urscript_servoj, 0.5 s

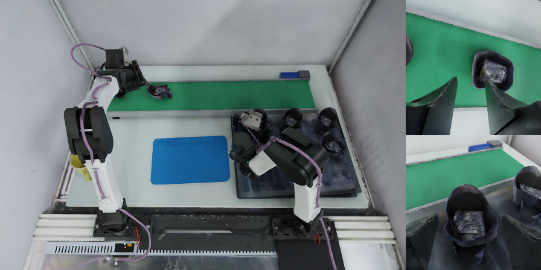R joints 43 112 36 74 70 -2, 374 -172 107, 89 -45 -1, -45 -89 8, 84. L joints 2 120 99 -25 10 -20, 543 287 132, 70 -15 -70, 17 -91 37, 36. Camera -173 9 950, 50 2 -86, 1 -100 -2
servoj([0.7548, 1.9526, 0.6201, 1.2843, 1.2229, -0.0378]) # right
rq_move(2) # right
servoj([0.0410, 2.0903, 1.7195, -0.4381, 0.1748, -0.3546]) # left
rq_move(146) # left

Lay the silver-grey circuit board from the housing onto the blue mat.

servoj([0.7813, 1.6756, 0.6714, 0.9401, 1.2424, -0.0301]) # right
rq_move(0) # right
rq_move(148) # left
